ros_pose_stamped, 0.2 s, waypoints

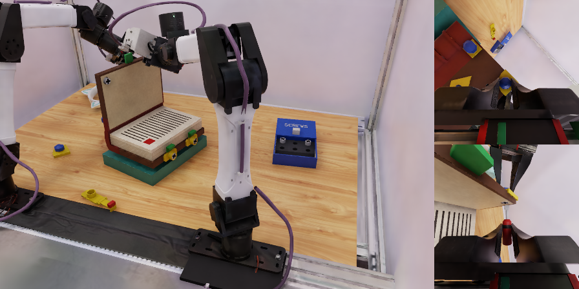R 397 8 268, 68 65 -34, 53 -12 84, 21. L 433 97 253, 33 -77 -54, 69 -20 70, 27. Camera -556 -440 623, 81 26 -52, 30 -95 0
right_pose: {position: {x: 0.3968, y: 0.0079, z: 0.2685}, orientation: {x: 0.489, y: 0.656, z: 0.567, w: 0.095}}
right_gripper: {position: 0.0208}
left_pose: {position: {x: 0.4330, y: 0.0969, z: 0.2528}, orientation: {x: 0.772, y: 0.419, z: -0.046, w: 0.476}}
left_gripper: {position: 0.0267}

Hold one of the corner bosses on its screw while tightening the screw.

right_pose: {position: {x: 0.3916, y: 0.0001, z: 0.2651}, orientation: {x: 0.484, y: 0.661, z: 0.566, w: 0.095}}
right_gripper: {position: 0.0000}
left_pose: {position: {x: 0.4333, y: 0.0973, z: 0.2527}, orientation: {x: 0.775, y: 0.414, z: -0.047, w: 0.475}}
left_gripper: {position: 0.0000}
